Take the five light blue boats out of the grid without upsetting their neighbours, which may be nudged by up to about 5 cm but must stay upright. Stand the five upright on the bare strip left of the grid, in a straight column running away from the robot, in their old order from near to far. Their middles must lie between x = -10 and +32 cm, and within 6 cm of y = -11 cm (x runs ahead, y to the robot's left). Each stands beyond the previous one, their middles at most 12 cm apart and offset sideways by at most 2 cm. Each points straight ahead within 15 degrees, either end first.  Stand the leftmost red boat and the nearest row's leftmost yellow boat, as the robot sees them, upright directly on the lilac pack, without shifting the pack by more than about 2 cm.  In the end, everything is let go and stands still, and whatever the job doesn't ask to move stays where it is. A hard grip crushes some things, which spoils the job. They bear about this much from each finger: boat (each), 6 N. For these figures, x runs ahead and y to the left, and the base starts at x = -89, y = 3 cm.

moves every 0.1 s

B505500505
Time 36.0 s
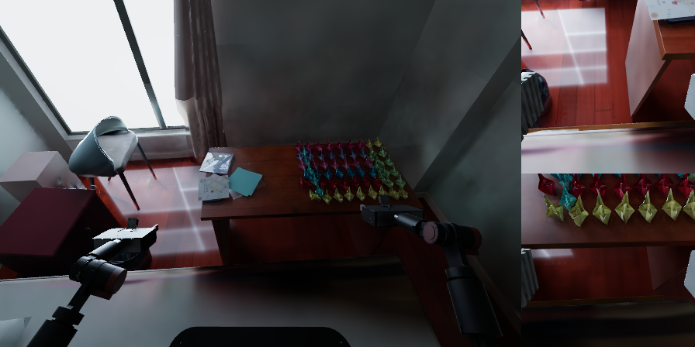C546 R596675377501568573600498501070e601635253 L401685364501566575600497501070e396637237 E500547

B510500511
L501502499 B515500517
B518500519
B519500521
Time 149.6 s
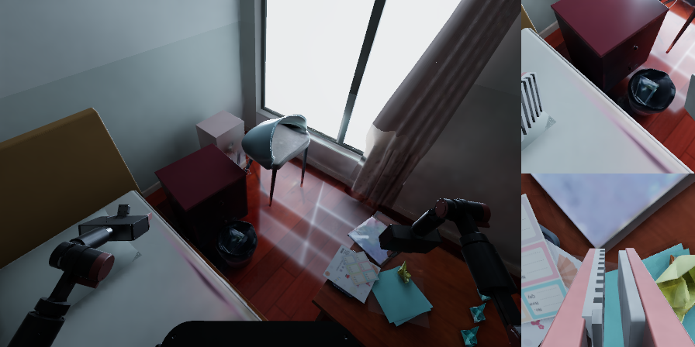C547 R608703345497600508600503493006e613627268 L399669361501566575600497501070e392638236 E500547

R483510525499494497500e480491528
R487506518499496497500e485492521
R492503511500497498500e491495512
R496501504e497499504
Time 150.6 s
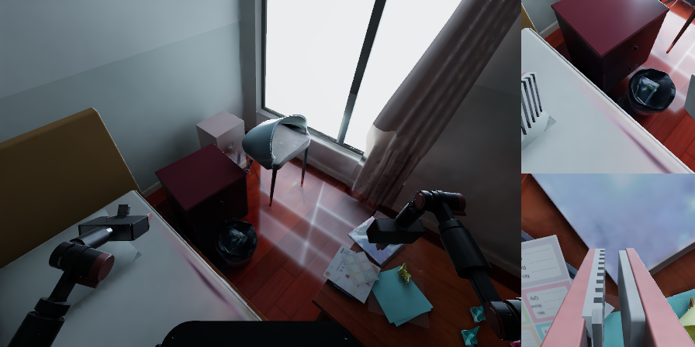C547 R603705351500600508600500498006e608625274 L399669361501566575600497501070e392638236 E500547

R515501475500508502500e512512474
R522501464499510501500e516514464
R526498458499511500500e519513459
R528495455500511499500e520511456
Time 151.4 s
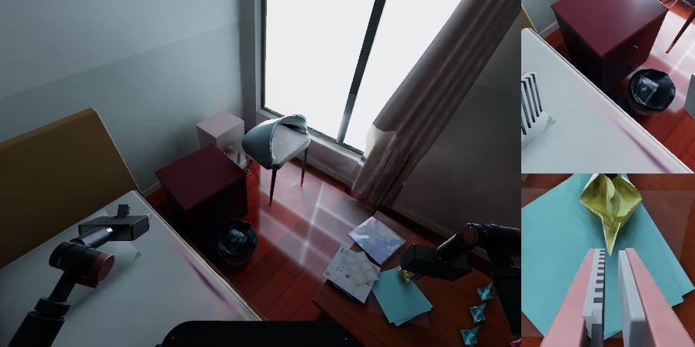C547 R620702324502600507597500474006e620631248 L399669361501566575600497501070e392638236 E500547

R501500497
hold
hold
hold
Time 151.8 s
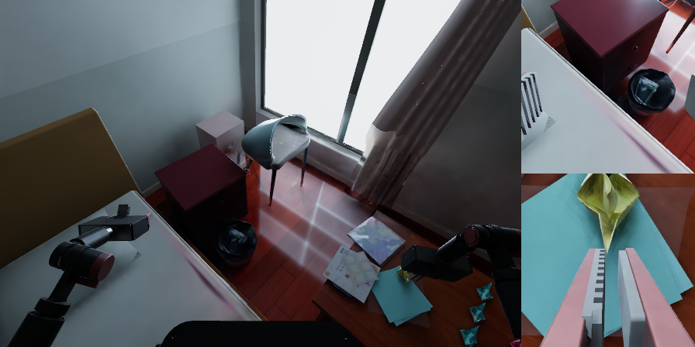C547 R620702324502600508597500474006e620631248 L399669361501566575600497501070e392638236 E500547

R500504500500500500512
R500506500500500500512
R499506500500500500505
R499506500
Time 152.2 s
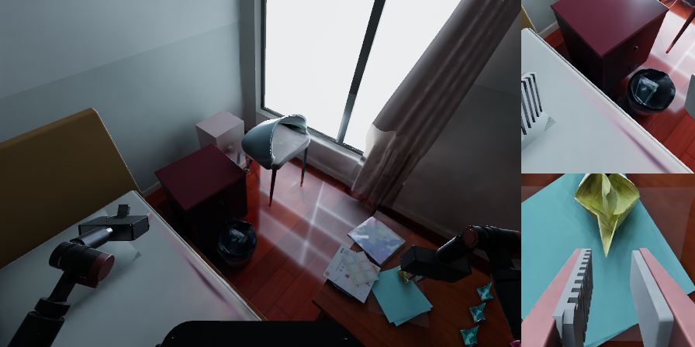C547 R620703324502600508596500474018e620632248 L399669361501566575600497501070e392638236 E500547

R499506499
R499505499
R499504499
R500504500
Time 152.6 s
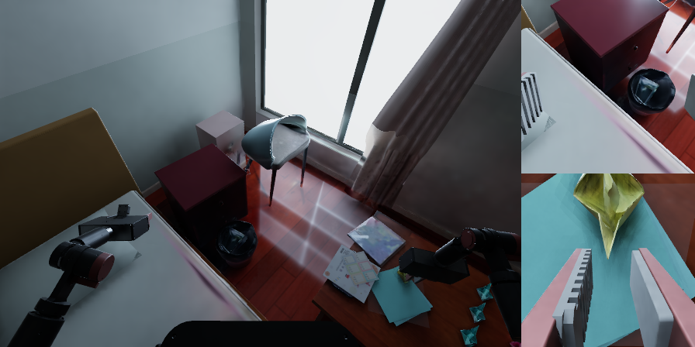C547 R619706324502600508596500473018e619632247 L399669361501566575600497501070e392638236 E500547

R500505500
R499505500500499500500
R499504499
R500504499
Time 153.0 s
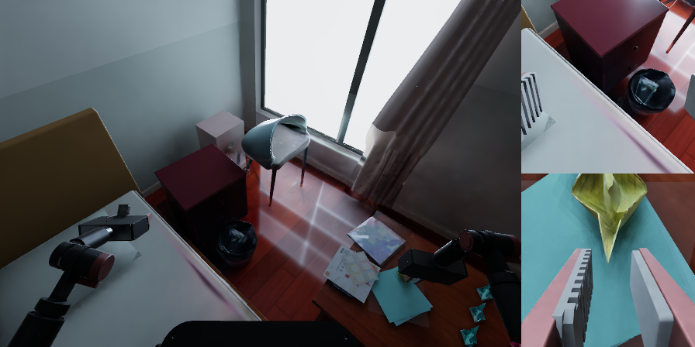C547 R619707324502600508597500474018e619632247 L399669361501566575600497501070e392638236 E500547

R499505500
R499505500
R499504500
R500502500
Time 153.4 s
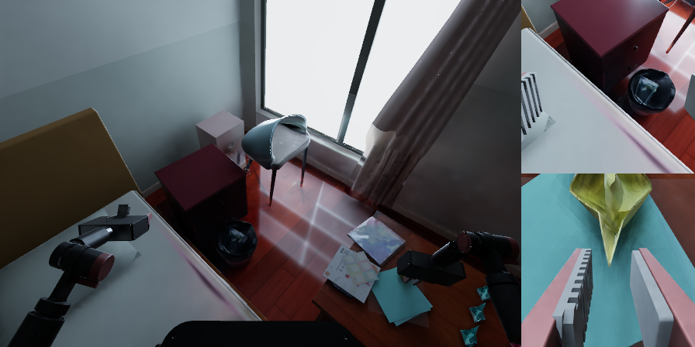C547 R619709324502600508597500474018e618632247 L399669361501566575600497501070e392638236 E500547

hold
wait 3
R500502500
R499504500
R500505500499499500500
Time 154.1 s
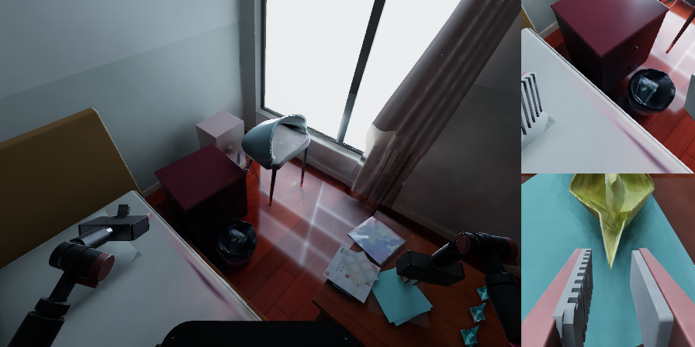C547 R619710324502600508597500474018e618632247 L399669361501566575600497501070e392638236 E500547

R500505499
R500504500
R500504500
R499505500
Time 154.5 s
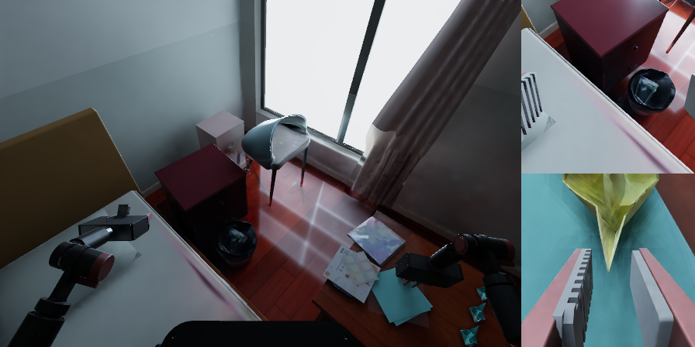C547 R619712323502600506597500475018e618632247 L399669361501566575600497501070e392638236 E500547

R499504500
hold
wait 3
R500500501
R501500503
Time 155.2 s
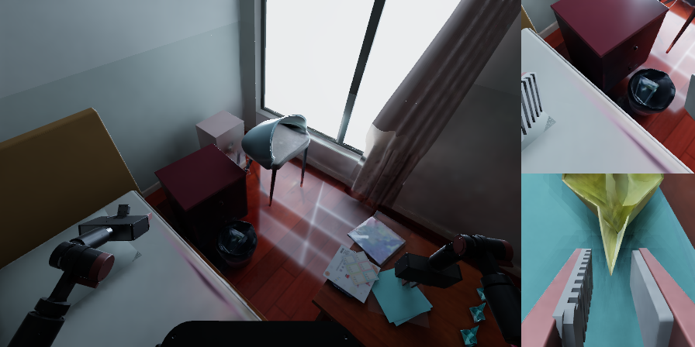C547 R619713323502600506597500475018e618632248 L399669361501566575600497501070e392638236 E500547

hold
hold
hold
hold
R499500500500499500489
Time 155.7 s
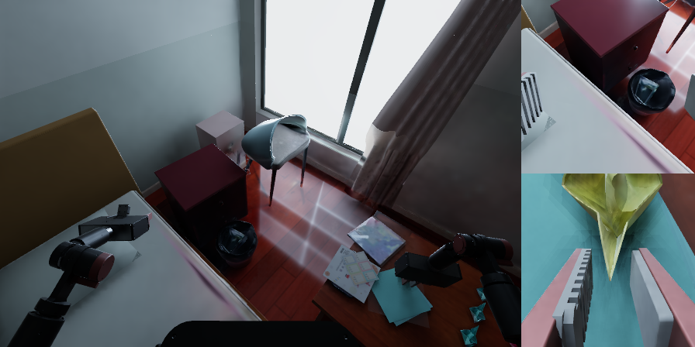C547 R619713323502600506597500475014e618632248 L399669361501566575600497501070e392638236 E500547

R500500500500499500489
hold
hold
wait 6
R500490500e502500498
